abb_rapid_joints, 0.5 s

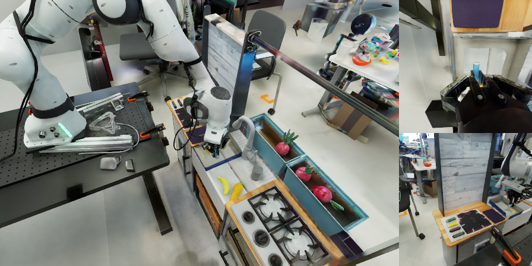R joints -1 59 -21 -101 41 154 37, 556 -246 40, 0 -1 -100, 100 6 0, 16. Camera 272 -754 811, 25 63 -74, 93 -38 0
MoveAbsJ [-1.3,59.4,-20.9,-100.6,40.7,153.5,37.1], vmax, fine, tool0;
g_MoveTo 15.9;

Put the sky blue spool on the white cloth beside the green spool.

MoveAbsJ [15.3,52.2,-27.3,-111.3,37.0,156.7,50.0], vmax, fine, tool0;
g_MoveTo 0.0;
